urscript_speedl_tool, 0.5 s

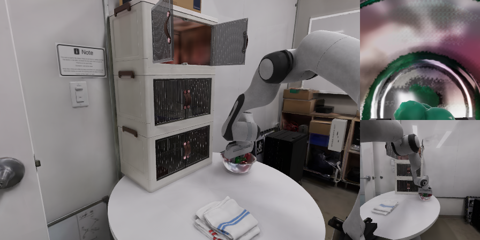R 326 476 1036, -6 99 9, 84 0 55, 45. Camera 532, 0 23 97, 100 1 0

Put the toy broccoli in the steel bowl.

speedl(in_tool([-0.003, 0.001, 0.013, 0.00, 0.00, 0.00]), a=5)
rq_move(126)
